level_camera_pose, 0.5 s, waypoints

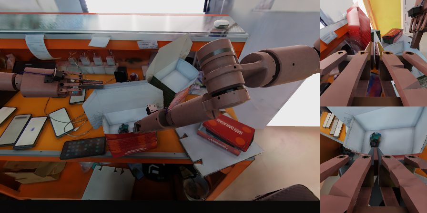R -78 411 290, -57 74 35, 81 43 41, 0. L -203 308 396, 93 26 27, 17 34 -93, 3. Base. Head 0 46. Camera 575, 0 72 69, 100 0 0
R481603322443574535581543541000 L449577349593526527517534407003 B500500500 E500500

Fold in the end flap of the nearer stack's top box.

L450577346592522533515558420000 E500499
